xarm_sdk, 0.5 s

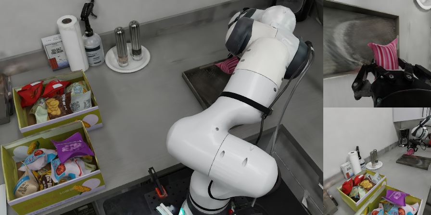R 586 -468 93, 32 24 -92, 95 -7 31, 76. Camera -301 267 1103, 59 -25 -76, -40 -92 -1
arm.set_servo_cartesian([585.7, -468.1, 92.7, 161.5, -14.5, 90.7])
arm.set_gripper_position(737)

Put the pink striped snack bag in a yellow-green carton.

arm.set_servo_cartesian([552.7, -313.5, 130.4, 161.3, -13.8, 107.0])
arm.set_gripper_position(733)
